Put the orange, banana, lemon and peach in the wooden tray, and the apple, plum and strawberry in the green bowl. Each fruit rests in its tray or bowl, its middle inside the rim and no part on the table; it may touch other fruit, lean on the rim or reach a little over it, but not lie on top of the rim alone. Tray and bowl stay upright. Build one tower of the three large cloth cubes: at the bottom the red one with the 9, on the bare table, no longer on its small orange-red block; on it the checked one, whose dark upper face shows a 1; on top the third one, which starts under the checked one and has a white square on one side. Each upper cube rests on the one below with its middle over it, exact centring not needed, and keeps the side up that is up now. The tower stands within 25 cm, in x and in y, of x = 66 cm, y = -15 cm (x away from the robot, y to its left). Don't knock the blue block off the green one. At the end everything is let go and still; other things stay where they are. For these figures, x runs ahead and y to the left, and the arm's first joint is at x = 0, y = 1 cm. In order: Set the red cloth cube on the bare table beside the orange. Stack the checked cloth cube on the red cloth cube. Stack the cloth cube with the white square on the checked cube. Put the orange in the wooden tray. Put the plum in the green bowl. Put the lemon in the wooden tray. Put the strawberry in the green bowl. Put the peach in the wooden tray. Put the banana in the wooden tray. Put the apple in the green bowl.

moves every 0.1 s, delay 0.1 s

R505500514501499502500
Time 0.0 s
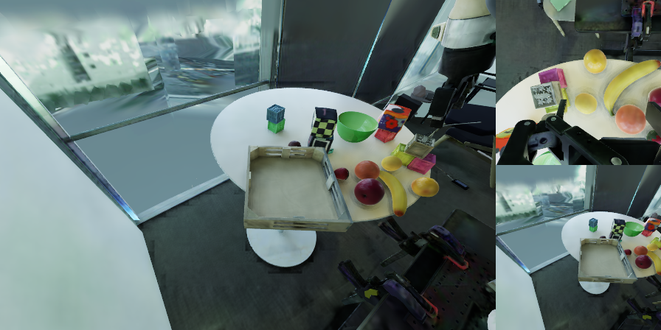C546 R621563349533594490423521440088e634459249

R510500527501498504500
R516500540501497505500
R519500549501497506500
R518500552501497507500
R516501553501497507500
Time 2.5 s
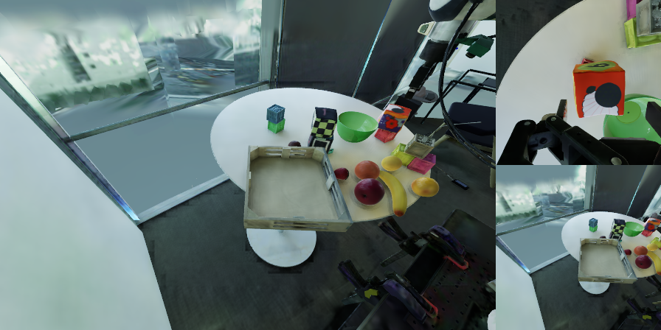C546 R646577410504600498429501430088e630477296

R499509511502499503500
R500509511502499504500
R500508511502499503500
R500505509502499503500
R499503509502499502500
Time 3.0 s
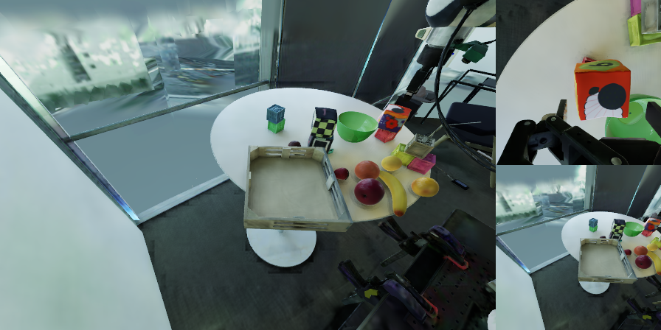C546 R646581411502600498429500429088e631479298

R498501508
R498500508
R498499507
R498499507
R499500506
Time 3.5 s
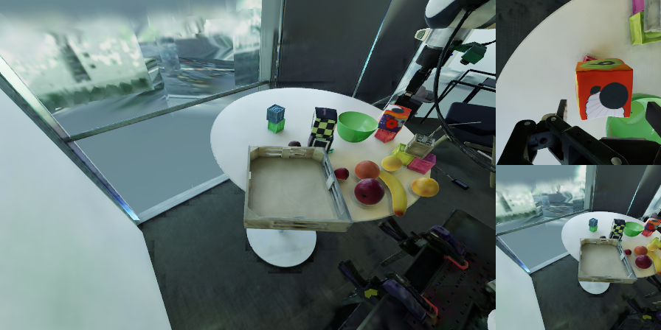C546 R646581412501600499430500429088e631479298

R500500505
R500501503
hold
hold
hold
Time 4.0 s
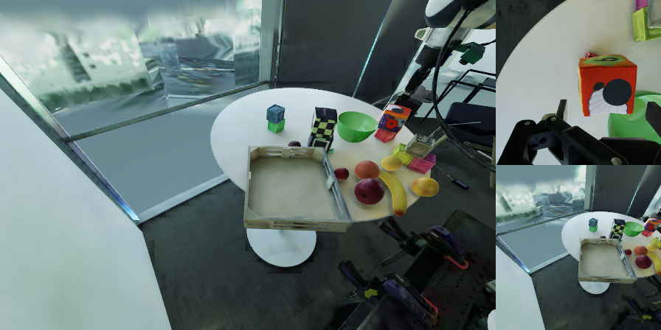C546 R646581413500600500430500429088e631480299

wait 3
R498508498499499500500
R497517496499497500500
R496523496500496500500
R497527495500496500500
R499532495
R500535494
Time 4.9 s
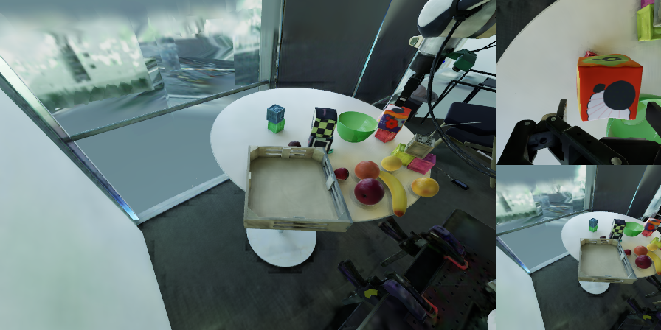C546 R645588413500600500433500426088e631482301

R500534495
R500531495
R500522496
R500514496
R500507496
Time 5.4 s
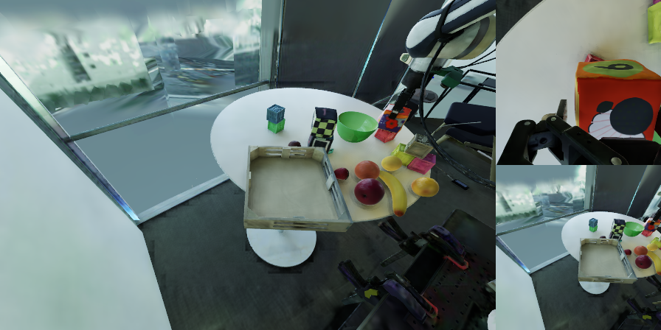C546 R645599413501600500433500426088e631485304

R499502495
R499501495500500501460
R499501495500500501460
R500500495500500501460
R500499495500500500467
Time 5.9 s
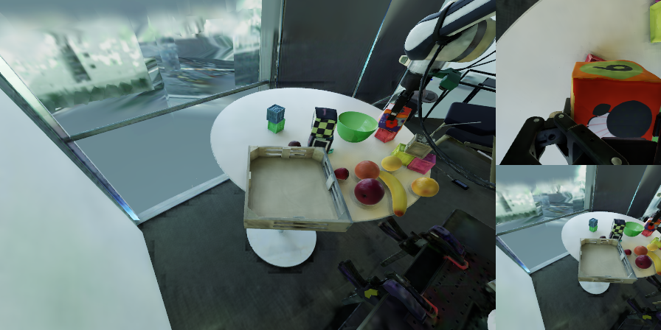C546 R645600413500600500433500426068e631485305

R500497494500500500475
R500496493500500500475
R501491490500500500475
R502486487
R505472483
R507460481
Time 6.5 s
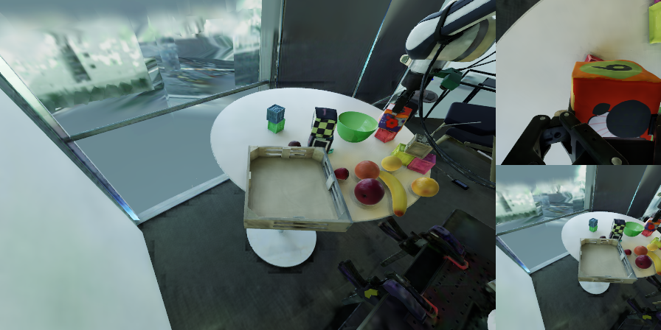C546 R645598413500600500433500426068e631484303

R506465482
R505474482
R504486483497499499490
R503494485497499498490
R503497489497499498490
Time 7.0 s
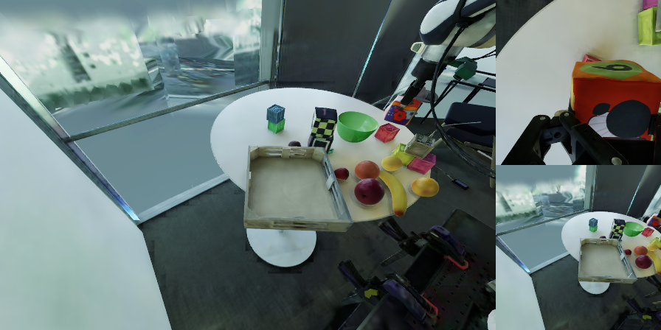C546 R646590410498600501433500426068e632480299

R503498493
R502498497
R500498500
R499498501
R499499501
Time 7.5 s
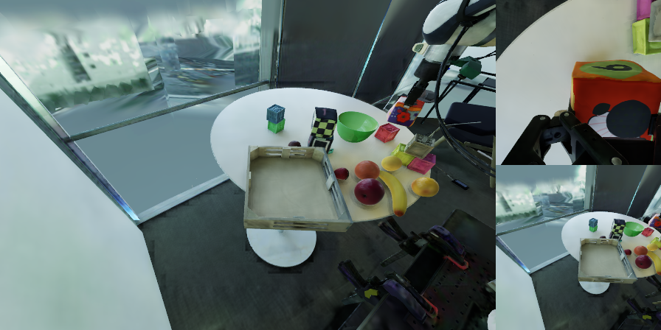C546 R647589408500600499434499425068e632479298

hold
hold
hold
R489494494500504500490
R477489486500506500490
R466488478501508500490
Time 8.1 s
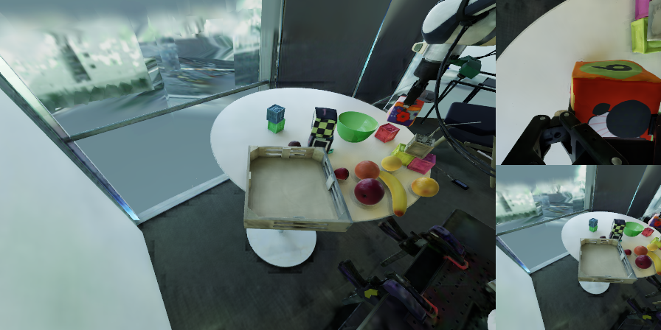C546 R645588407500600499432499427068e631477296

R460490472501509500490
R459492470501509500490
R461496470501510500490
R462498471502510500490
R463500473503510500490
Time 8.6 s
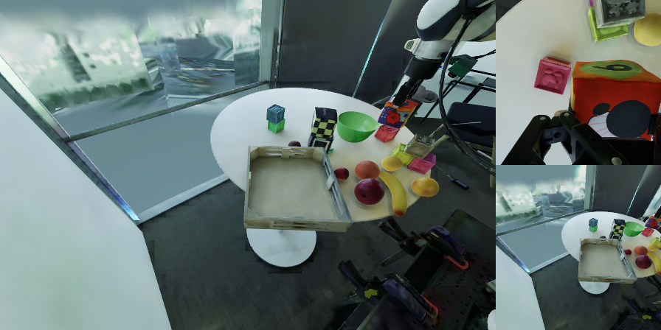C546 R629585397500600497424498435068e627472289

R463500473503510500490
R462500473503510500490
R462499474503510500490
R461502475503510500490
R461505475503510500490
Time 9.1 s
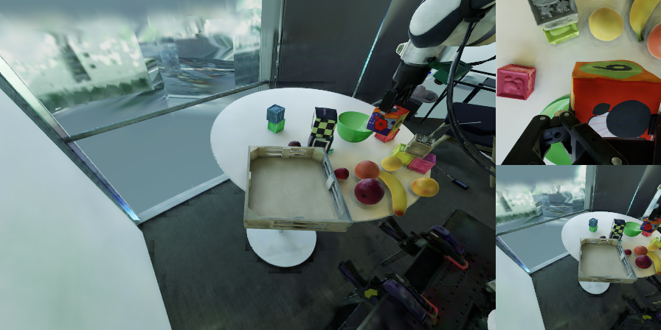C546 R614586386500600497417498445068e625468281

R461508476503510500490
R472522485504508500490
R483533494504505501490
R493542501503503501490
R498546506502502501490
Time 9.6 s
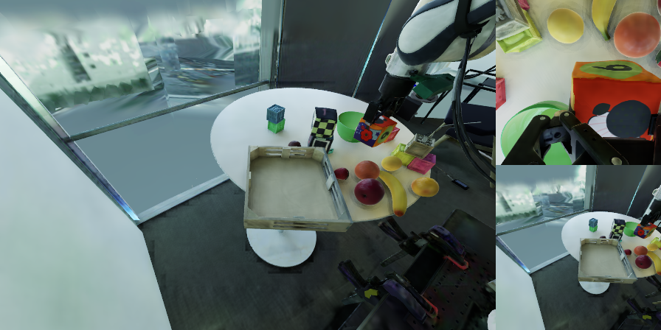C546 R604593378501600498412500452068e622467279

R497548509
R495549510502502502490
R494543510502502502490
R494537510502502503490
R494527509502502503490
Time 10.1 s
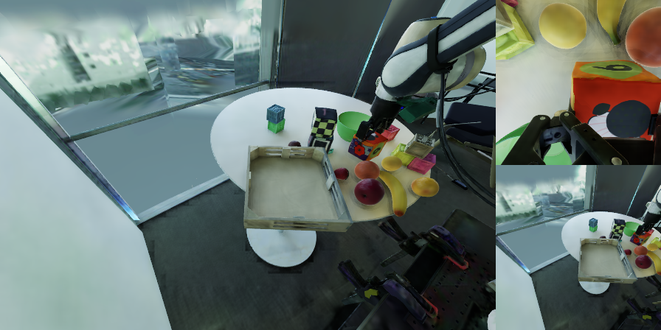C546 R605608378503600498412501452068e620471286

R494519509502501503490
R495512509502501503490
R495508510502501503490
R495506510502501504520
R495506510502501504520
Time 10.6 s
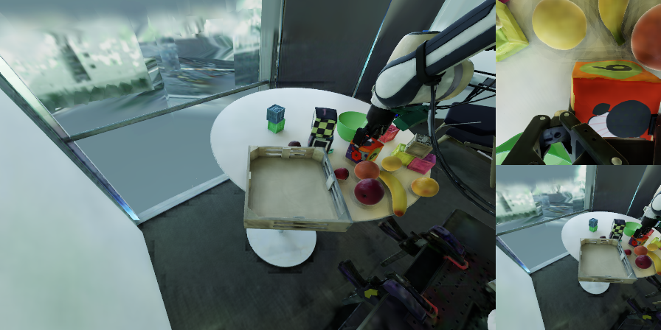C546 R605612378503600498412502452068e618473288

R495506509502501503520
R495505509502501503513
R496497506
R498489503
R499473502
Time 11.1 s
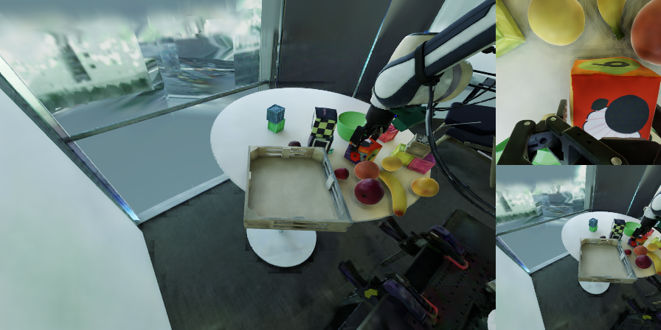C546 R604612379501600500411501453088e619473288

R499459500
R498438498499503501500
R497422496498507500500
R493419497498515499500
R489423498499521498500
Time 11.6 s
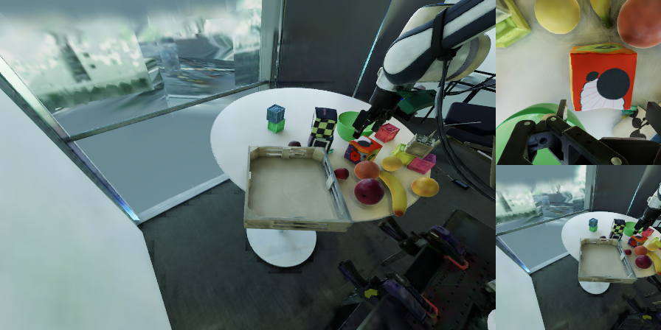C546 R601594382498600501409498458088e621469282

R483439501499523497500
R478453504498523497500
R472469508498523497500
R469479512498523496500
R466489515498523496500
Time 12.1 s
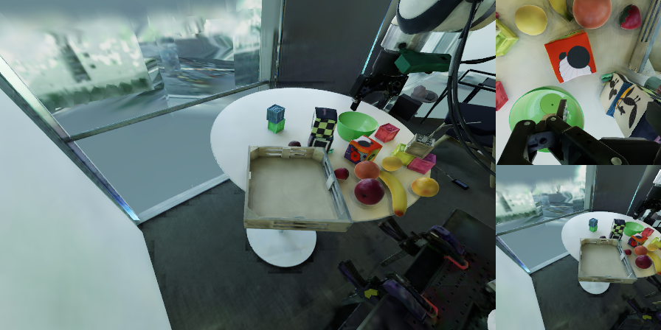C546 R590575384496600502401496486088e622466276

R464496518497522495500
R476500515497516495500
R477502516498515495500
R480502515498514496500
R480500513498514496500
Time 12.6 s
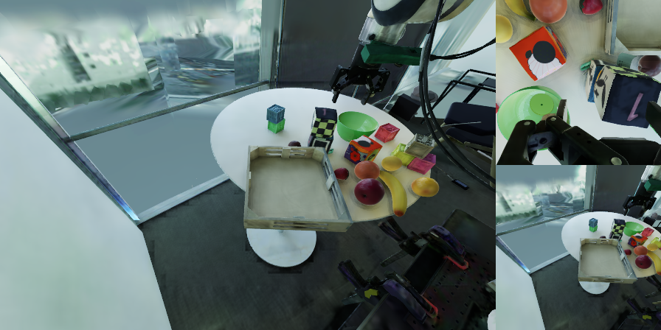C546 R578574390496600501400496507088e617469281

R485499509498511496500
R486498508498509496500
R488498506498509496500
R489498506498508497500
R491499505498508497500
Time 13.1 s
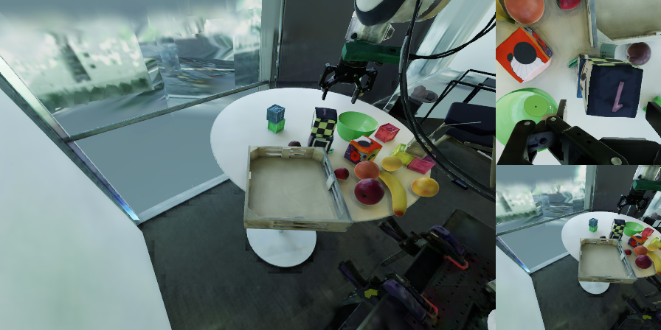C546 R572574393497600501402497518088e614472284

R492499504498507497500
R492499503498507497500
R491499503498506497500
R491498503498506497500
R494498501498505497500
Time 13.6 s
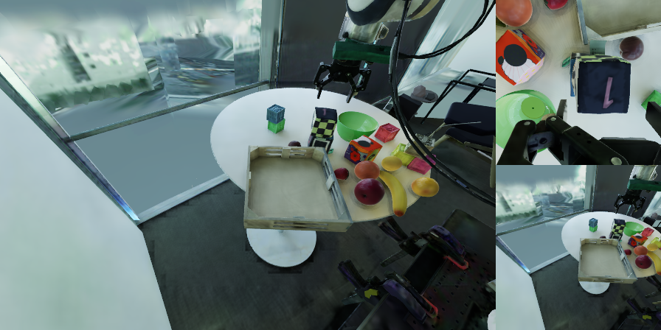C546 R569574395497600501403497524088e612474286

R497499500498504497500
R499499499498503497500
R500499498498502497500
R501498498499502497500
R501498498499502497500
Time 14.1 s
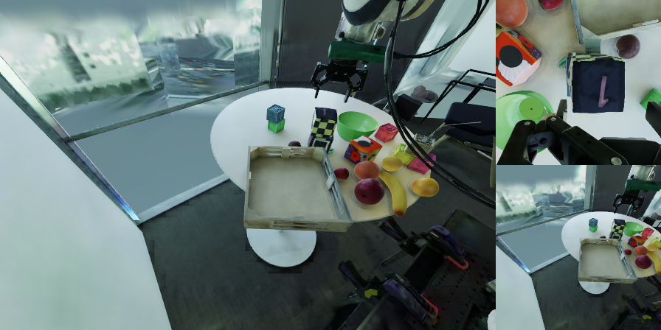C546 R567574395498600501403498525088e611474287

R501498499499502497500
R502499500
R504500501
R504501502
R503501501
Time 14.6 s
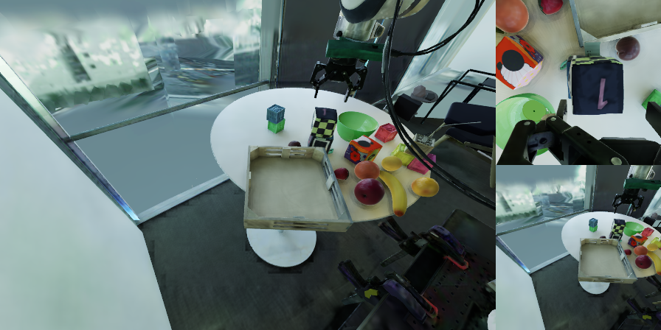C546 R567574395500600500404500527088e610475287

hold
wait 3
R499508499500498501500
R499518498
R499525497500496501500
R499529498501495501500
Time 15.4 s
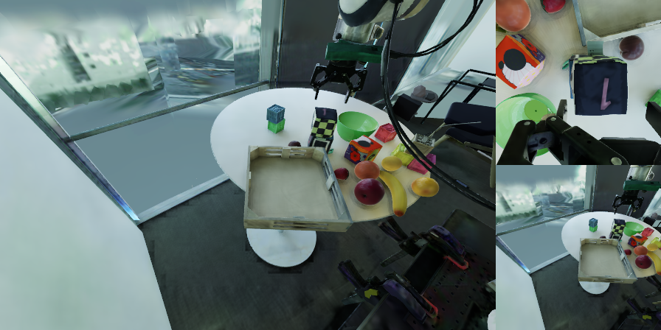C546 R568577394501600499404502527088e609476288

R498534499501496502500
R498538499501497502500
R498536499501497502500
R497533499502497503500
R496524499502497503500
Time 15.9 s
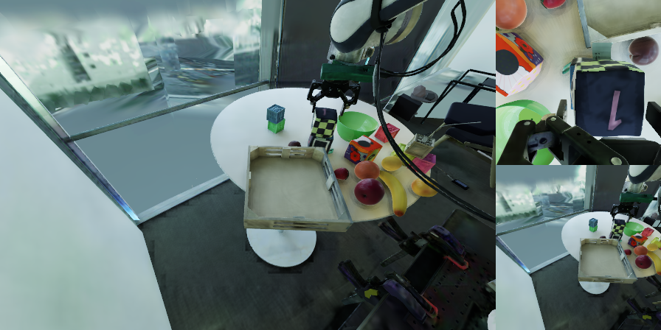C546 R569589395503600499403503525088e607479291

R496516498501498503500
R496508497501498503500
R496504498501498504500
R495502498502498504460
R495503498501498504460
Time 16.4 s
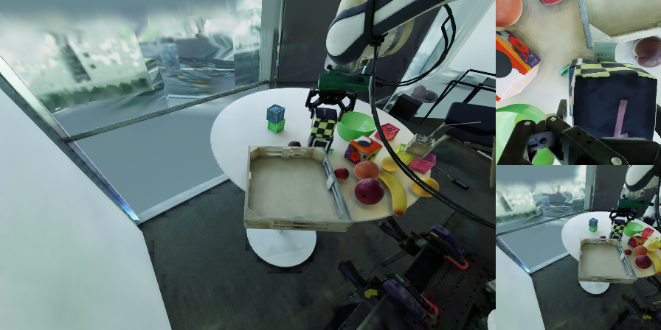C546 R569593395503600499403503525086e606480292

R496502497501498504460
R496501497501498504468
R496500496501498504473
R497499495501498504473
R497494494501498504473
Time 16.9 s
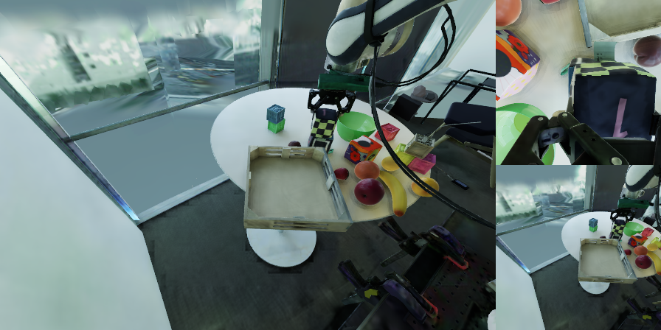C546 R568593395503600499403503524071e607480292

R498489493501498504490
R498475493501498504490
R498462493501498503490
R499466492500498503490
R499475491500498502490
R500487492
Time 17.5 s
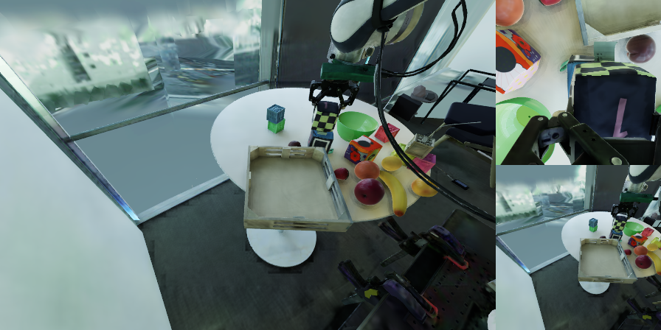C546 R568584395501600500403501525071e608478290

R501496493
R501499493
R501499493
R501499493
R501498494
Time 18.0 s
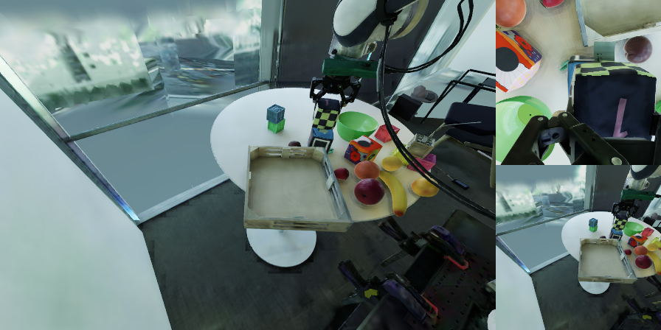C546 R568584394501600500403501524071e609477289

R501497495
R500497497
R500498499
hold
R500501502
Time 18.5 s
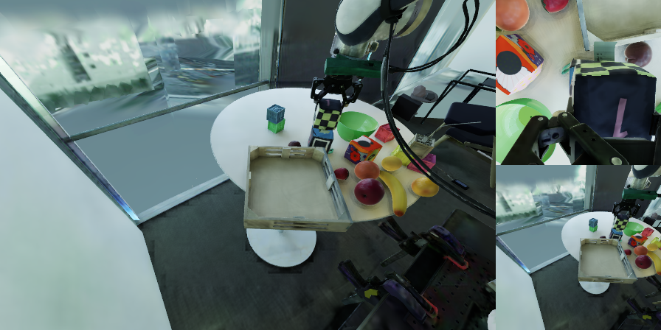C546 R568583392501600500403501523071e609476288

R500502503
R500502503
R499501503
R499501503
R499501502
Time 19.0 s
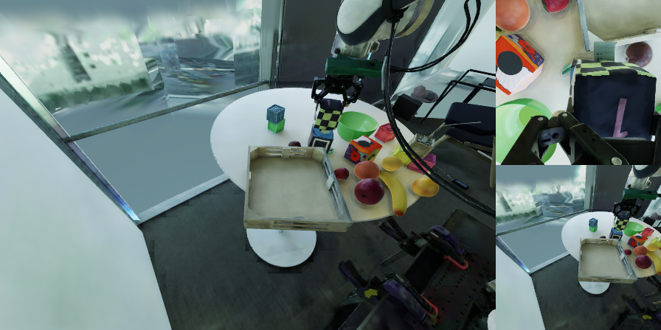C546 R568583393500600500403500523071e610475288

R499502502
R499502502
R499502501
R512500496500492500490
R524498491500484500490
R537497486500478500490
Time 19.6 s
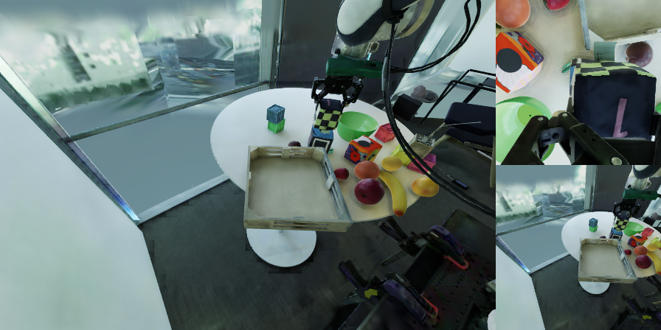C546 R570583393500600500401500516071e611475287

R544494481500476500490
R547493477500475501490
R546492474500474501490
R545494473500474500490
R544495474500473500490
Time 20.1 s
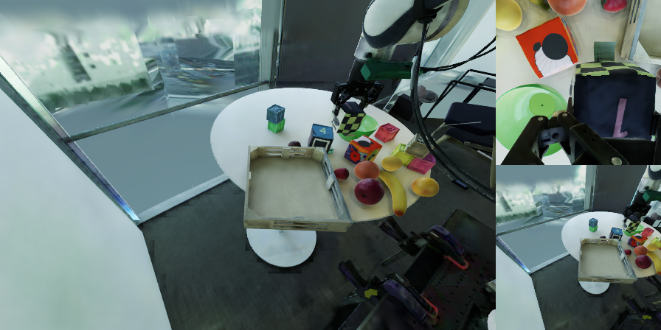C546 R587583388500600499401500484071e617470283

R541498476501474500490
R540500478501475500490
R535508480501479500490
R530514482501482500490
R519519487500488500490
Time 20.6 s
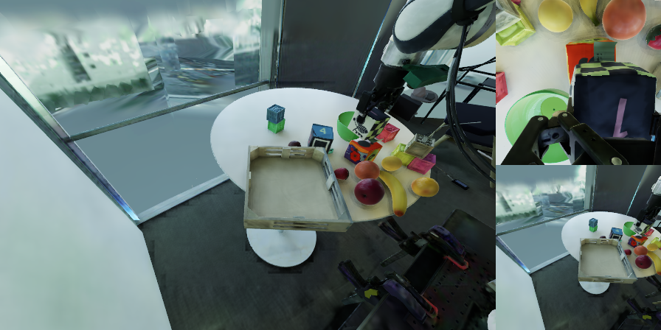C546 R602586382500600500410500455071e623467278

R510520491500493500490
R503515495500497500490
R500512499
R499507502
R499504503
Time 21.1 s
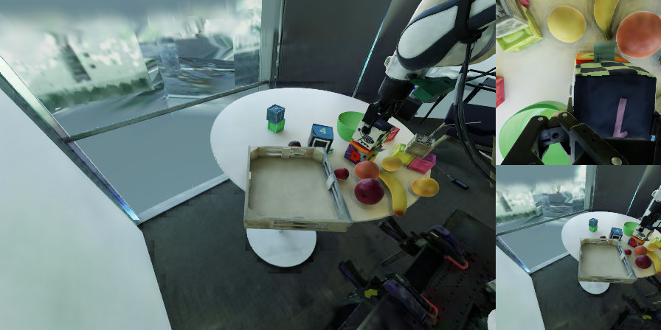C546 R604592379501600499413500450071e624467278

R500502503501500501517
R500502503501500501517
R500502502500500501517
R500501501500501501511
R500493499
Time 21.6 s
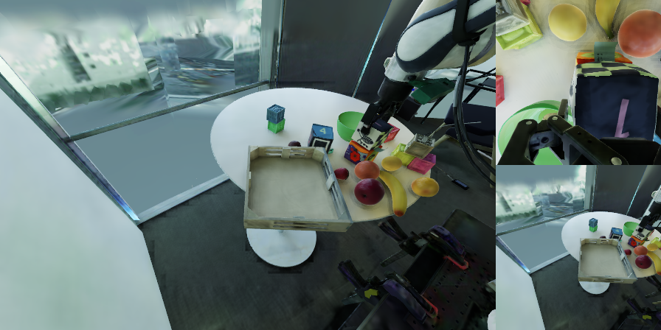C546 R605593379501600500414500450088e624467278

R499484498
R499469498
R499455497
R487455501499507500500
R476460506498513500500
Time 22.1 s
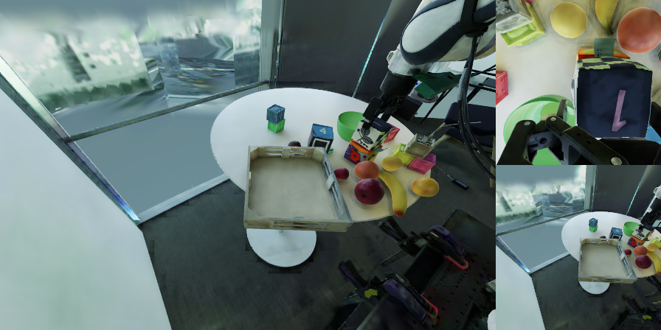C546 R604585381499600501413500451088e624466277

R465473511498519499500
R458485514498522499500
R455494517497524498500
R455500520497525498500
R456505522497525498500
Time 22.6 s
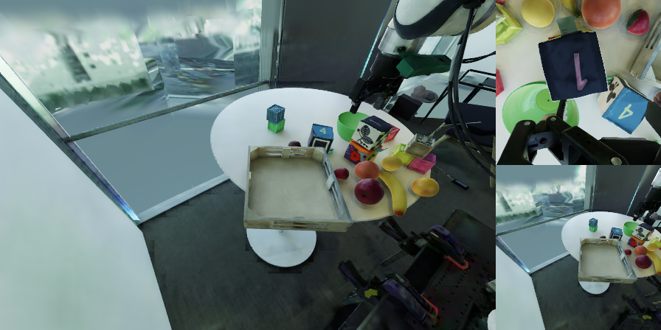C546 R589578385498600502404499474088e621467277

R457508523497525498500
R461514522497525498500
R466518519497523498500
R473517515497519498500
R480518511497516498500
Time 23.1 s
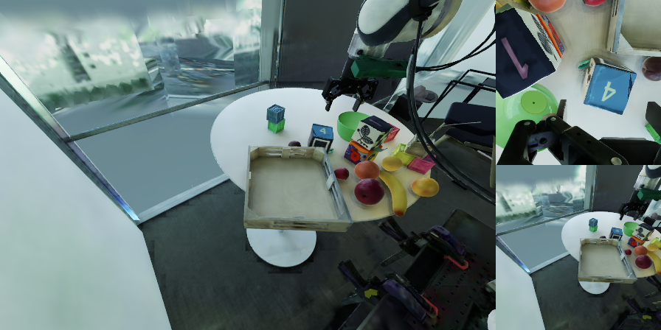C546 R575584392499600502400499501088e615472285

R486516508497514499500
R490514506498513499500
R492511505498511499500
R493509504499509499500
R493508504499508500500
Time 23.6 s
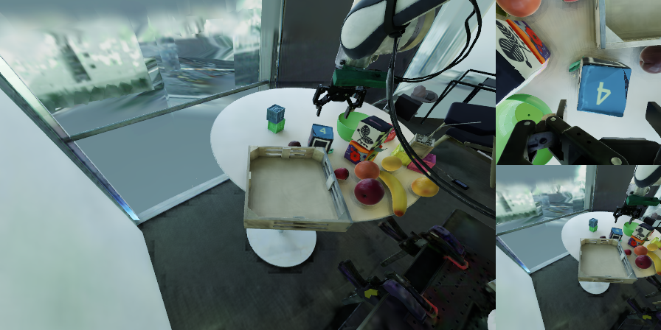C546 R572590393500600500401500514088e611476290

R494508504500508500500
R495508504500508500500
R495508504500508499500
R496506503500506499500
R496503503500505499500
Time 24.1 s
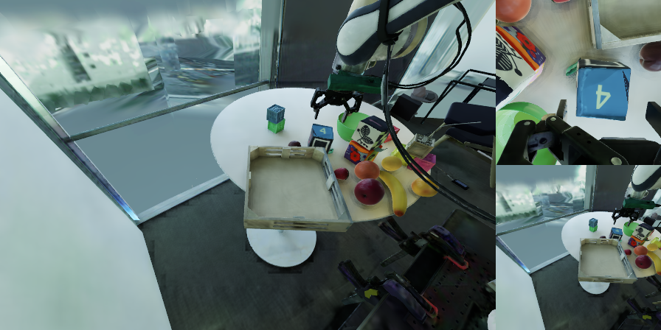C546 R572593393499600500402499520088e610478291

R496501503500504499500
R497499503500503499500
R497498504
R497498504
R497499502
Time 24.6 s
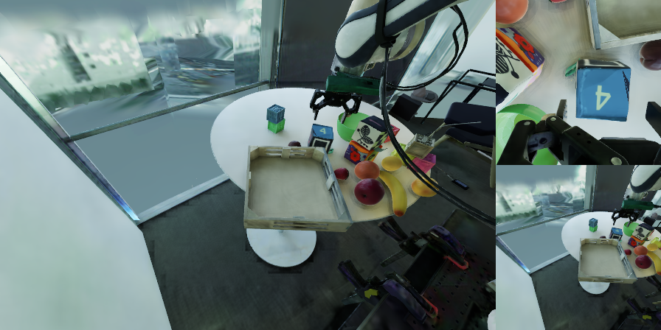C546 R571594394500600500402500522088e610478292

R498500501
hold
hold
R502499498
R501499498
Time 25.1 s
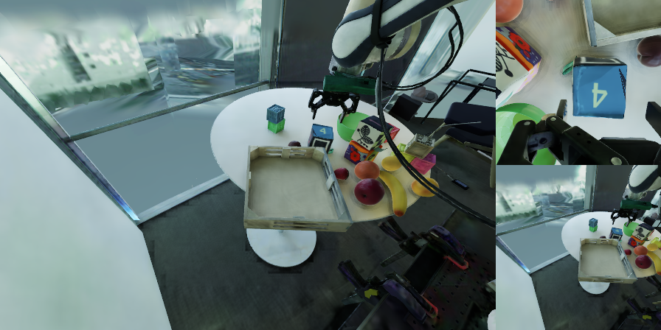C546 R571594395500600500403500523088e609479292

R500499498
hold
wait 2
R499509501
R499519504500501501500
R499525504
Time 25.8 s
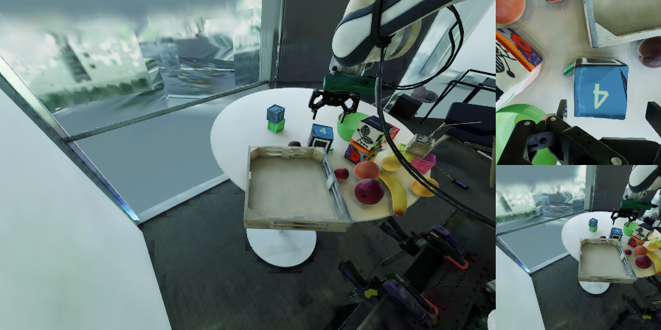C546 R571595394500600499403501523088e608480293

R499528506
R499533508
R499537508
R498536508
R498533507
